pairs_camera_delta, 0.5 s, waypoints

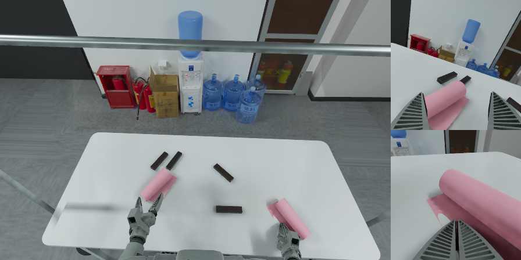R 489 539 1161, 19 -27 95, 97 17 -14, 1. L -234 350 1071, 4 -48 88, 95 -25 -19, 119. Camera 1239, 1 -66 -75

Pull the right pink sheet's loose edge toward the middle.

R: position x=-54 y=-15 z=+13 rotation rx=+0.2 ry=-0.4 rz=+0.5 grip=+1
